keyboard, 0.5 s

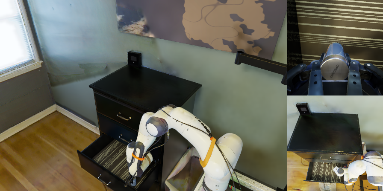R -74 1354 963, -1 100 -3, 52 3 86, 44. Camera 791, 0 55 84, 100 0 0

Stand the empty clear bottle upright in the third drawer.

> x40
